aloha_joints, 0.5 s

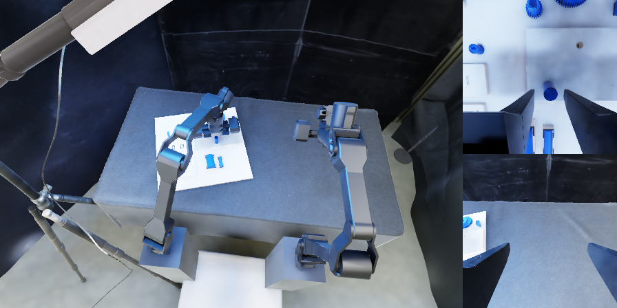R joints 1 71 74 -44 0 1, 357 -246 286, 77 2 -64, 1 -100 -2, 86. L joints -20 127 109 -64 -6 -34, 442 110 69, 16 5 -99, 26 -97 0, 32. Camera -168 7 952, 51 3 -86, 8 -100 2
[-0.341, 2.219, 1.903, -1.114, -0.097, -0.597, 0.37, 0.013, 1.232, 1.298, -0.761, -0.009, 0.013, 1.00]

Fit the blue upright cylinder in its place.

[-0.342, 2.231, 1.842, -1.039, -0.098, -0.600, 0.38, 0.013, 1.232, 1.298, -0.761, -0.009, 0.013, 1.00]
